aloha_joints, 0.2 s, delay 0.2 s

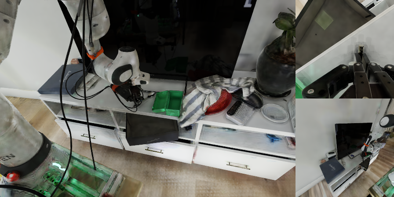R joints -8 44 0 -128 7 171 11, 475 -78 17, -5 3 -100, 43 91 0, 7. Camera -34 -463 702, 60 36 -72, 41 -90 -11
[-0.139, 0.764, -0.003, -2.241, 0.119, 2.991, 0.189, 0.08]

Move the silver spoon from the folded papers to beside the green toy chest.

[-0.139, 0.776, -0.003, -2.233, 0.120, 2.991, 0.189, 0.00]
